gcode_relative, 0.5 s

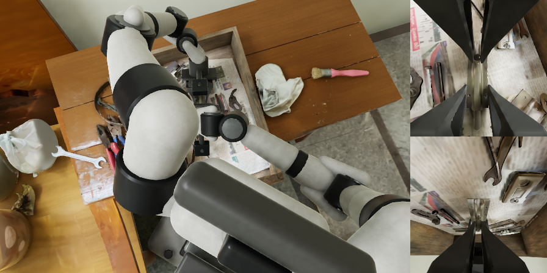R 238 215 47, 40 24 -88, -53 85 -1, 9. L 281 242 20, -52 -33 -79, -54 84 0, 32. Camera -19 54 912, 22 13 -97, 49 -87 0

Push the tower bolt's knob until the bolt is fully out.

T1 G91 G1 X1.2 Y0.7 Z-0.4 A0.2 B0.4 C0.1 S19.9
T2 G91 G1 X0.7 Y0.1 Z0.1 A0.0 B0.0 C0.1 S46.9
